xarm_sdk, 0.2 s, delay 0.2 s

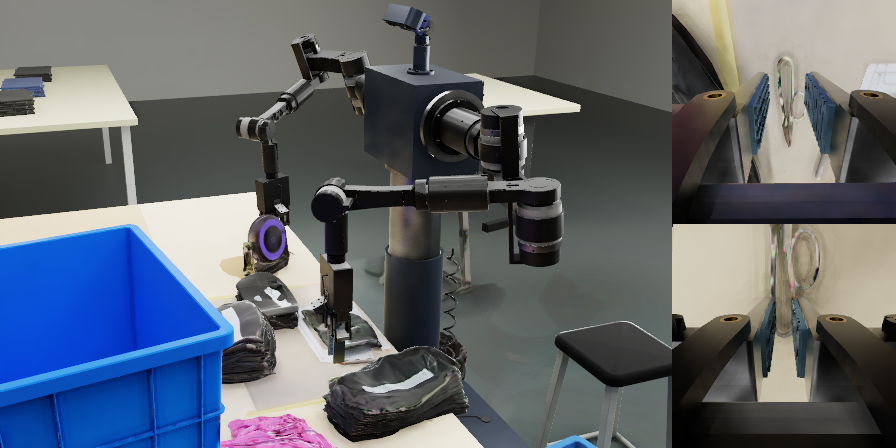R 285 -359 22, -5 -2 -100, 93 36 -5, 11. L 370 406 71, 0 0 -100, -4 -100 0, 25. Camera 851 1742 872, -32 -88 -34, -94 34 0
right.set_servo_cartesian([285.1, -358.8, 21.7, -177.1, 0.2, 110.9])
right.set_gripper_position(113)
left.set_servo_cartesian([370.0, 406.1, 70.8, 180.0, 0.0, -2.2])
left.set_gripper_position(250)

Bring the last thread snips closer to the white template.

right.set_servo_cartesian([288.9, -368.0, 25.5, -177.3, 0.2, 111.0])
right.set_gripper_position(0)
left.set_servo_cartesian([370.1, 406.0, 70.8, 180.0, 0.0, -2.2])
left.set_gripper_position(263)
